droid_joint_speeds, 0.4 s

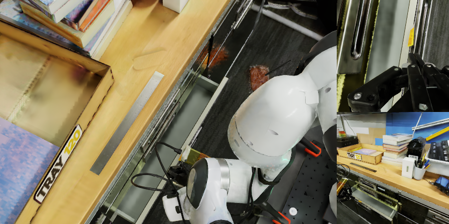R joints 16 30 14 -137 -95 136 21, 446 149 130, 48 -43 -76, -88 -19 -44, 0. Camera 316 446 1300, 20 -34 -92, -86 -51 0

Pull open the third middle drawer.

[-0.10, 0.25, -0.07, 0.40, -0.02, 0.05, -0.24, 1.00]
